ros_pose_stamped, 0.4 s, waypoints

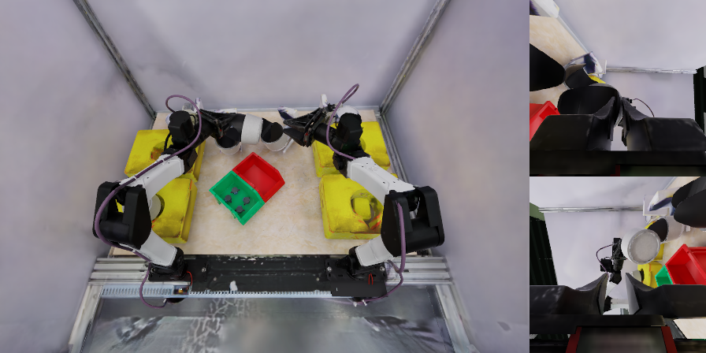R 393 -80 296, 59 80 -1, -2 0 -100, 35. L 462 110 270, 82 -56 -11, 7 -9 99, 13. Camera -111 -23 857, 49 3 -87, 0 -100 -3
right_pose: {position: {x: 0.3927, y: -0.0798, z: 0.2963}, orientation: {x: -0.675, y: 0.227, z: -0.216, w: 0.668}}
right_gripper: {position: 0.0353}
left_pose: {position: {x: 0.4624, y: 0.1098, z: 0.2704}, orientation: {x: 0.662, y: 0.338, z: 0.324, w: 0.585}}
left_gripper: {position: 0.0126}

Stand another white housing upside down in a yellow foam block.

right_pose: {position: {x: 0.3926, y: -0.0798, z: 0.2961}, orientation: {x: -0.676, y: 0.226, z: -0.216, w: 0.667}}
right_gripper: {position: 0.0352}
left_pose: {position: {x: 0.4373, y: 0.0935, z: 0.2915}, orientation: {x: 0.609, y: 0.345, z: 0.286, w: 0.654}}
left_gripper: {position: 0.0000}
